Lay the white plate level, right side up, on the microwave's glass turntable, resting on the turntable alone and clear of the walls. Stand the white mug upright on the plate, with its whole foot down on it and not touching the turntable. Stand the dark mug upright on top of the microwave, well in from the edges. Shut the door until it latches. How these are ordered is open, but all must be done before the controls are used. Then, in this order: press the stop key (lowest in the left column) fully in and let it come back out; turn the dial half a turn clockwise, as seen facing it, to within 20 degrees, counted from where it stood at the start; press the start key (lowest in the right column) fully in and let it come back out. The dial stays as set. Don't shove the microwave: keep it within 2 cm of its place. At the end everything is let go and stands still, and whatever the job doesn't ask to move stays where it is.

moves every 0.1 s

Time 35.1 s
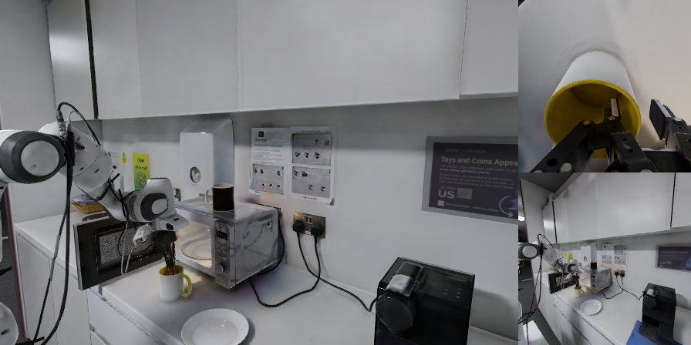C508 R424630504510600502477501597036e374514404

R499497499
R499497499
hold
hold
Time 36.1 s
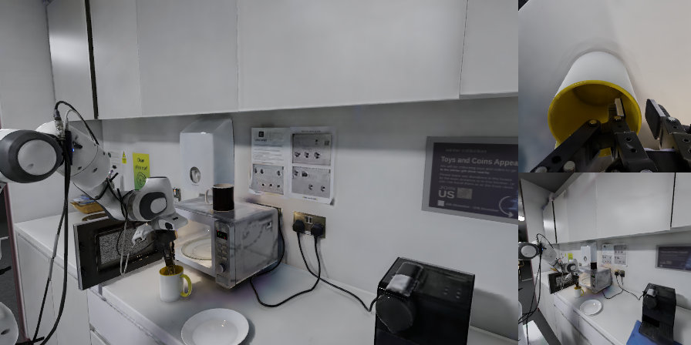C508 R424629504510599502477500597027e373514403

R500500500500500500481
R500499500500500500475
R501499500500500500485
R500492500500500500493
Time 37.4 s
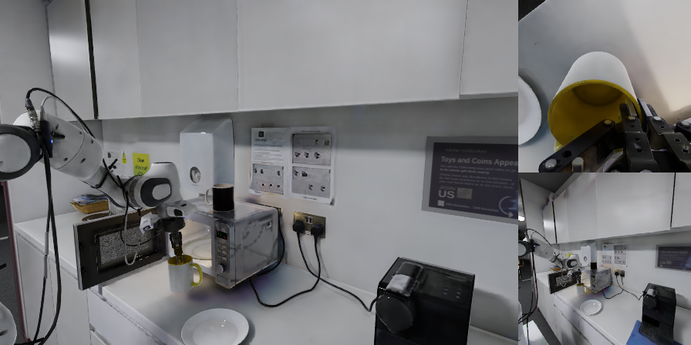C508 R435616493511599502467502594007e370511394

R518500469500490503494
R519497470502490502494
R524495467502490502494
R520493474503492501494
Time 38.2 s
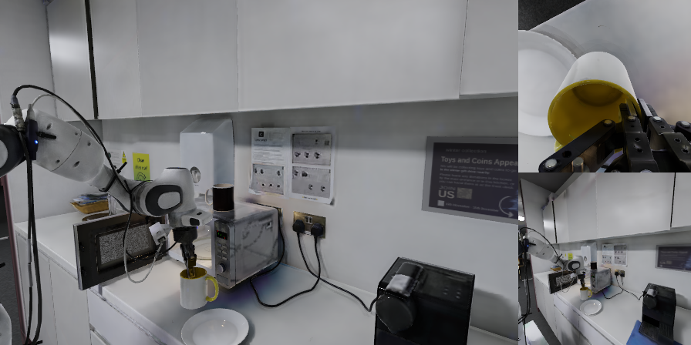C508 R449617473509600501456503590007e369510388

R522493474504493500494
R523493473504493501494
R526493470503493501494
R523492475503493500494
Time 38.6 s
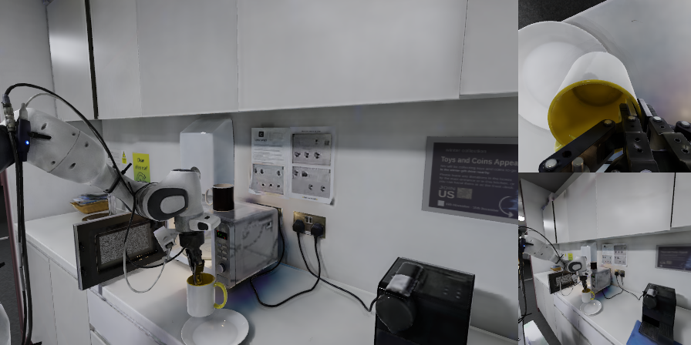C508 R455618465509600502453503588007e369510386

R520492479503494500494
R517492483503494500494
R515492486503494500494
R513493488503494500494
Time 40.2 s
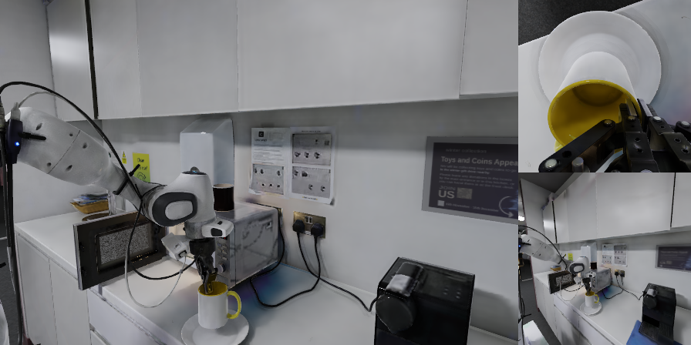C508 R465617452508600503447502585007e370510383

R503493502503498499494
R502495502
R500497502
R499500502
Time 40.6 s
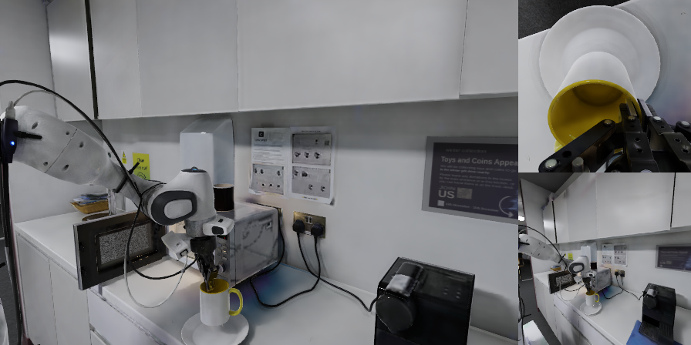C508 R466615452509599505446500584007e369510383

R499501502
R499502501
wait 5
R501506500
R501511501
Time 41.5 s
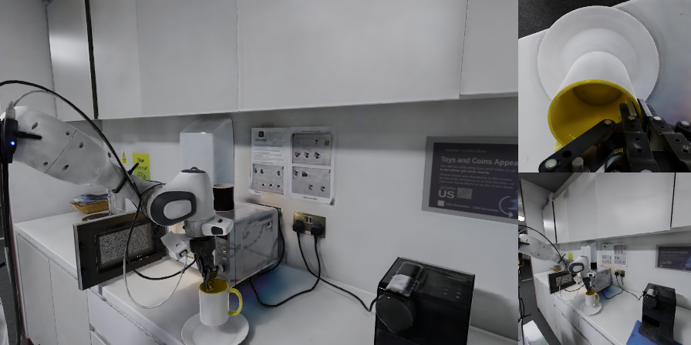C508 R466616452509599505446500584007e369510383

R501518501
R502522501
R502522501
R503520501
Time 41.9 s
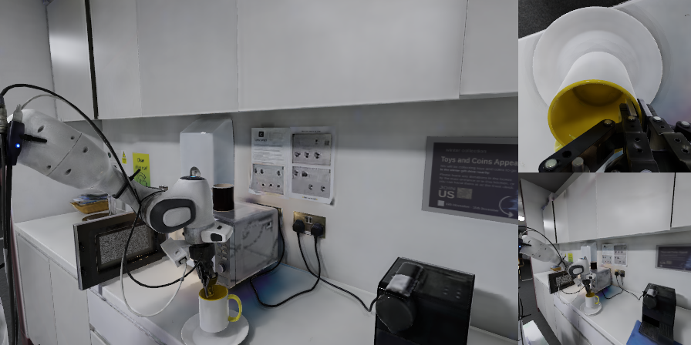C508 R466621452509599506446500584007e370510384

R503517501
R503514501
R502513501
R502509501
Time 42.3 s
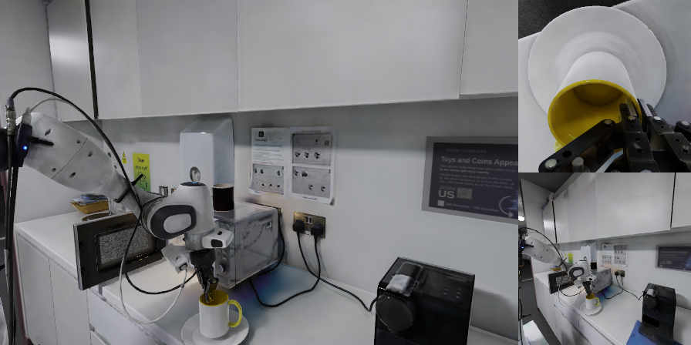C508 R466624452509599505446500584007e372510385

R502510501
R502510501
R502510501
R502508501
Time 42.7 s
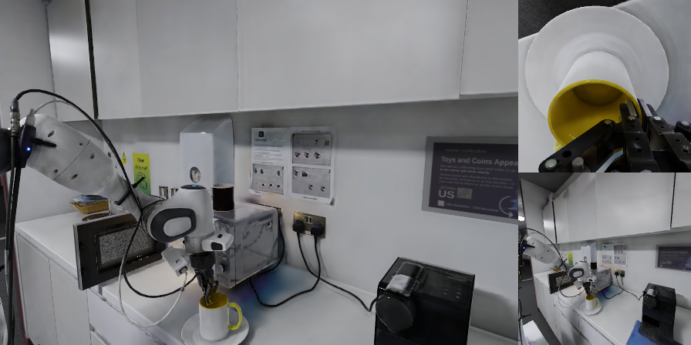C508 R466627452509599505446500584007e373510386

R502506501
R502504501
R502503501
R502502501
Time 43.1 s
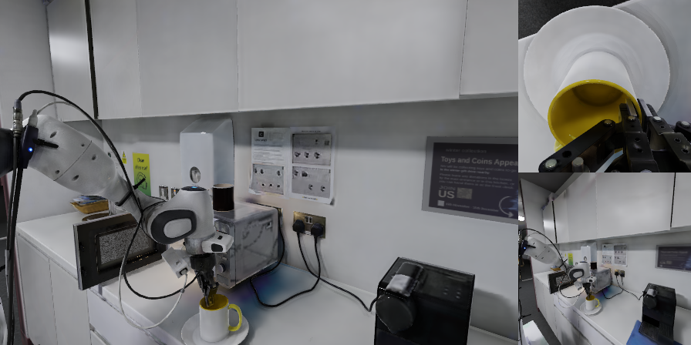C508 R466628452509599505446500584007e373511387

R502501501
hold
hold
hold
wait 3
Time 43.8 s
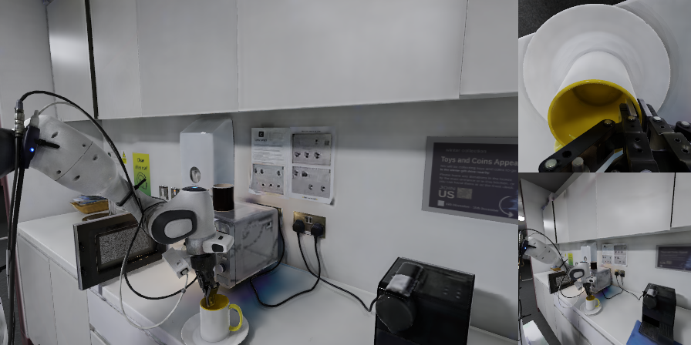C508 R466628453509599505446500584007e373511387

hold
hold
hold
hold
R499500499500500501514
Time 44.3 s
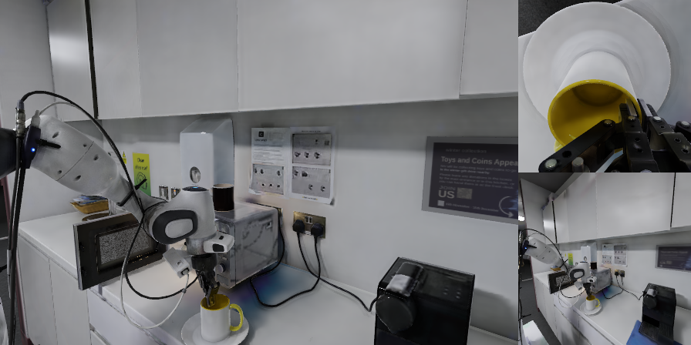C508 R467628453509599505446500584007e374511387

R499500499500500501505
R499500499500500501524
R497500499499500501514
R495484498499500501517
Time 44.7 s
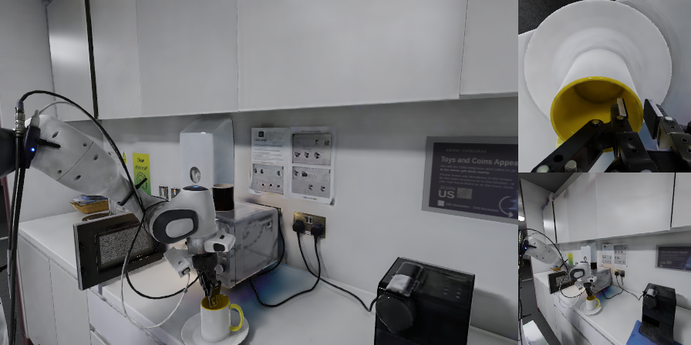C508 R467627453509599506446500584027e373511387

R494468498499500501506
R492452497499499500500
R490442497498499499500
R479453498493495494500
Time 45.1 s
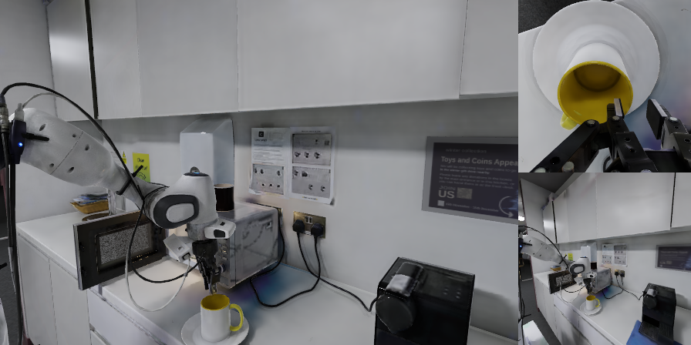C508 R467616453509599506445500583030e370510384

R471469500488491489500
R463489504484489486500
R459504505483489485500
R460512503482489484495
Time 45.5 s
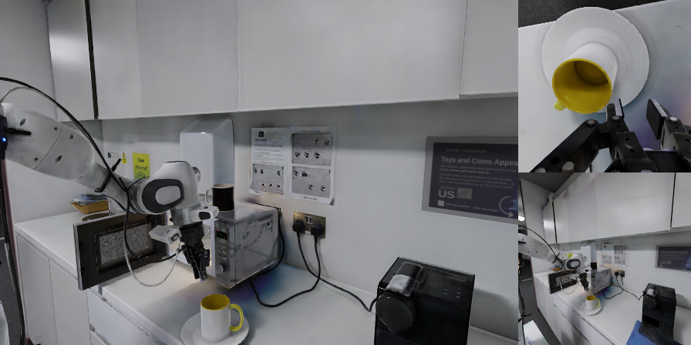C508 R458611457520598494435518574030e364510381

R464515500482489484495
R469515498483490483500
R472515496483490482500
R476516494484490481500
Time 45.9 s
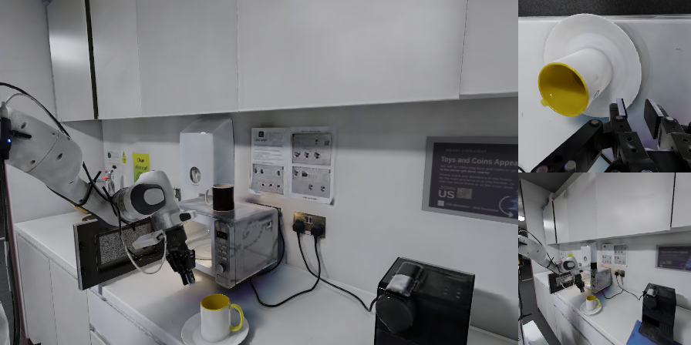C508 R449616459536591482430540559025e361510382

R479517493484490480500
R484519491485490479500
R487521491485490479500
R490523491486491480500
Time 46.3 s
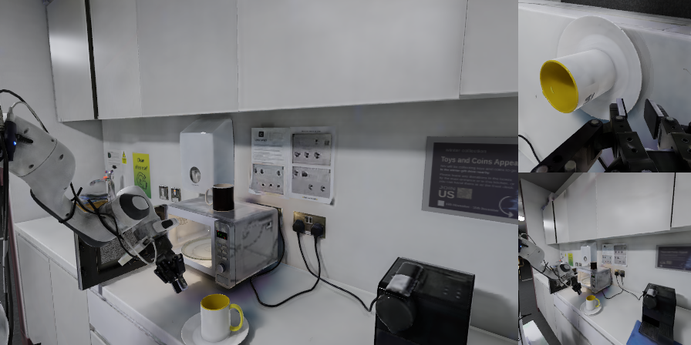C508 R445621459553581474432558545025e359510384

R493522492488492482500
R495519494490494484500
R498512495493496488500
R498509496495497490500
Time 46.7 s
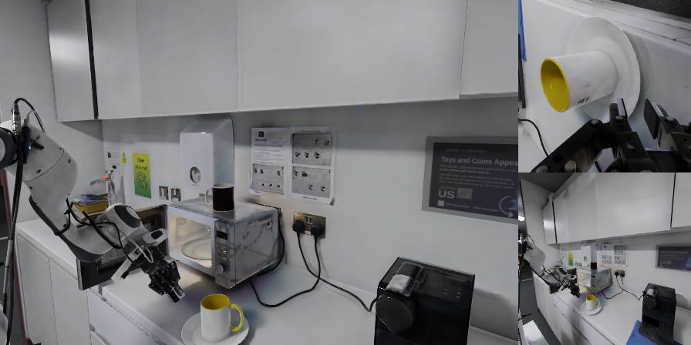C508 R443627457566569470438572531025e361510389

R498508497495497490500
R498508496495497490500
R496510496495497490500
R496510496495497490500
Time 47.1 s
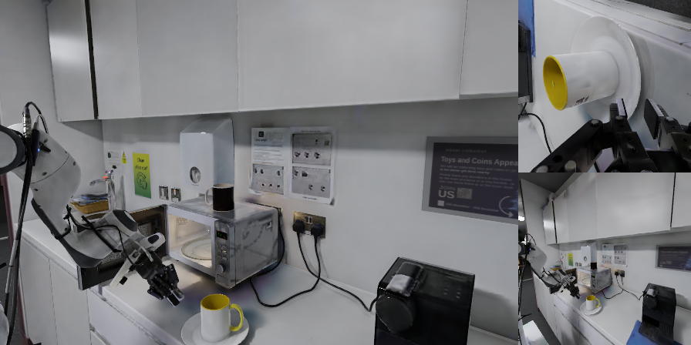C508 R443629457571563468442578524025e363510392

R497509497496497491500
R497506498498498492500
R498503498500499494500
R499501498501499495500
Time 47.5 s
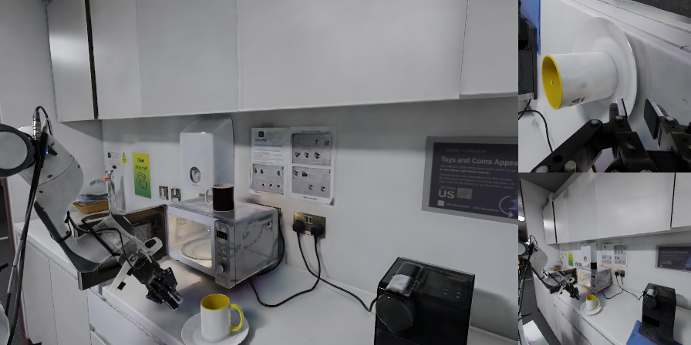C508 R442631456574559467444580521025e365511394

R499499498501499496500
R499499498501499496500
R499500498501500496500
R499500498
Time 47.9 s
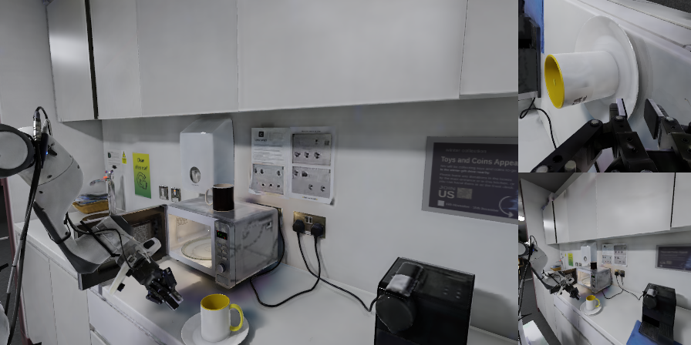C508 R442631456575558468446582521025e365511394

hold
hold
hold
hold
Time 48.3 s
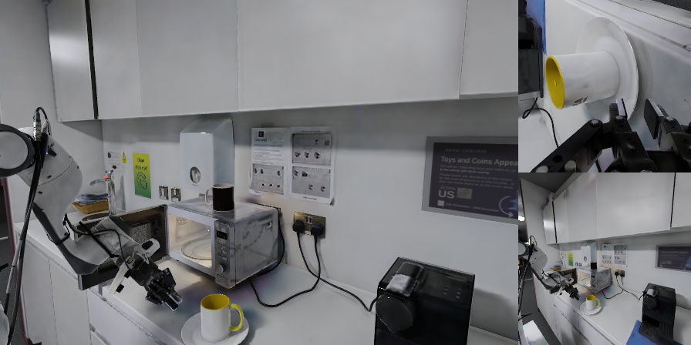C508 R442631456576556468448583521025e365511395

hold
R503505499
R506511498
R510521496
R514529495
R515532495
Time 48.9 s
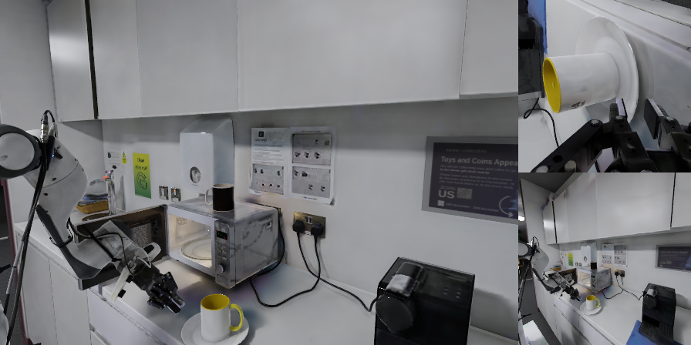C508 R444634455578555468449584521025e367512397

R515532496
R515527498501500503500
R515521500501500504500
R516515501502500504500
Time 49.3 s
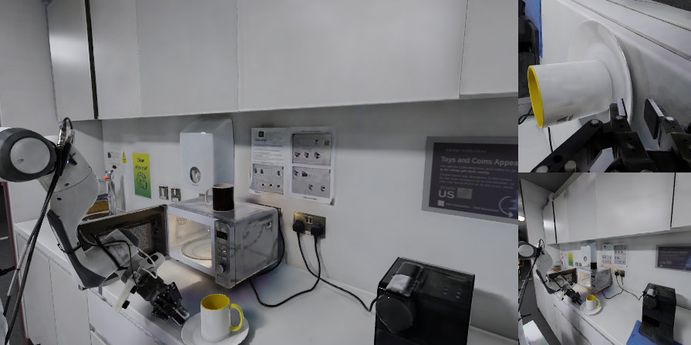C508 R448640452578554467450584520025e372513401

R515511502502500504500
R514508503502500503500
R510507504502500503500
R509507504502499503500
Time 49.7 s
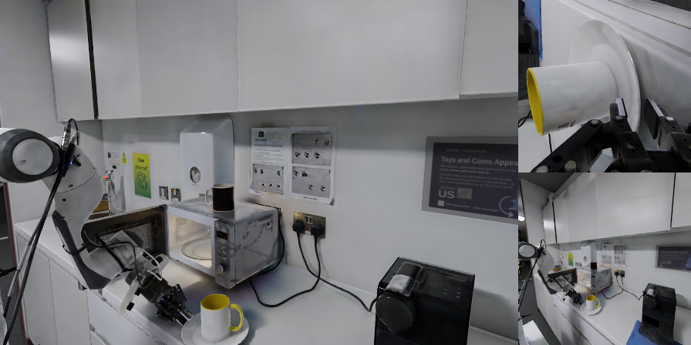C508 R451641451577554467450584520025e374513401

R509508504502499503500
R511508503502499503500
R510508502503500504500
R508508503503500504500
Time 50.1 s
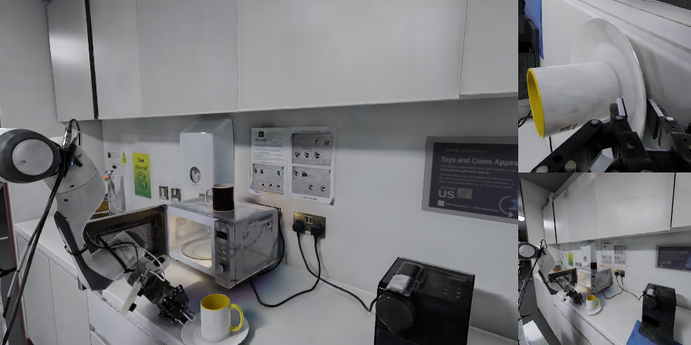C508 R453641450577554467450584520025e374513401

R506508504502500504500
R504507505502499503500
R503507506502499503500
R503507506502499503500
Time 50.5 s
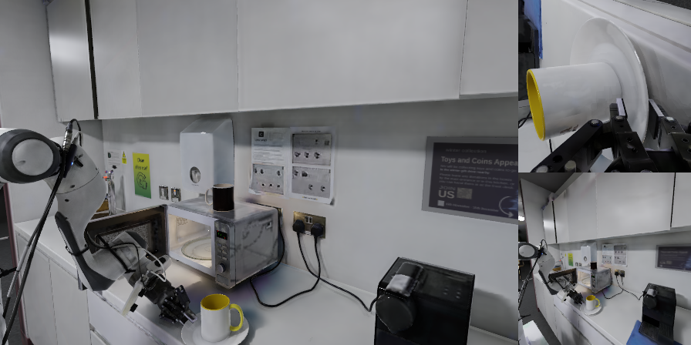C508 R454641450577554467449584520025e375513401

R502507506502500503500
R502506505502500503500
R501506503
R500505502
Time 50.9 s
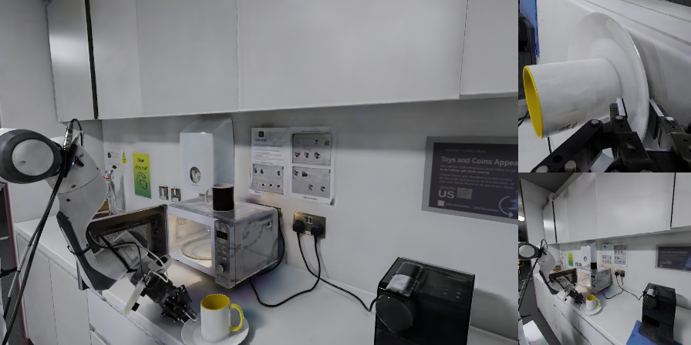C508 R455642451577556468449583522025e375513401

R499505501
R499505500
R499505500
R499506500499500502487
R499506500499500502487
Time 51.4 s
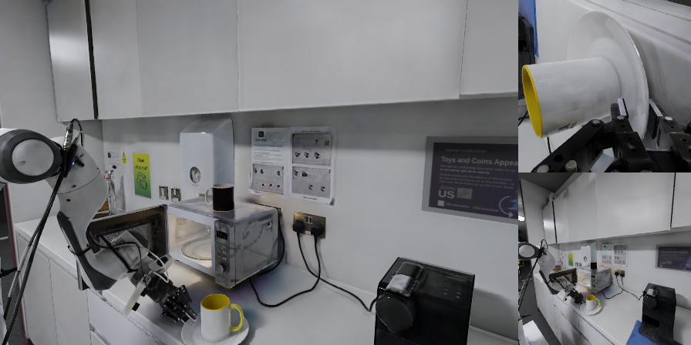C508 R455642451577556468448583522023e375513401

R499506500499500502477
R501502499499500500488
R500502499499500500489
R502499498
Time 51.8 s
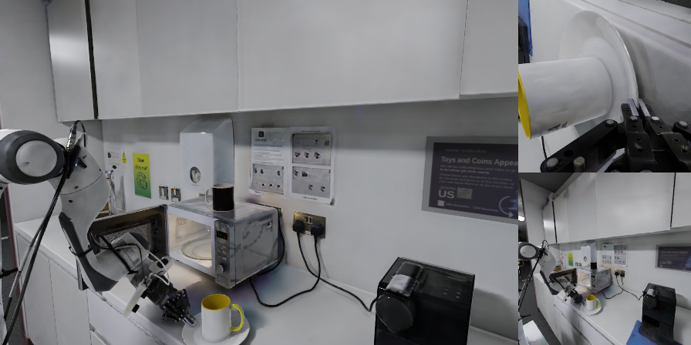C508 R454644452576557469447582522004e376514402

R501495498
R501491498
R501481498498500497497
R501470498498500496497
R500460499497500495497
R499450499497499494497
R487449507497493494497
